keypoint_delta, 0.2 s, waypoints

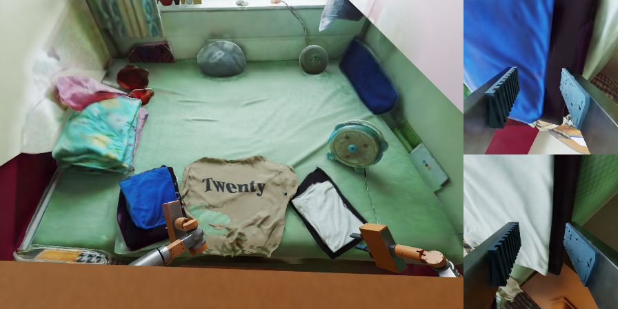R 515 950 271, -27 87 42, 41 50 -76, 41. L -274 900 333, -50 80 32, 25 50 -83, 39. Base. Camera 1010, 0 79 61, 100 1 0

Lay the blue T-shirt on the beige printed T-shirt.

R499502501503503497499498504 L499502502499498503501503496 B500500500
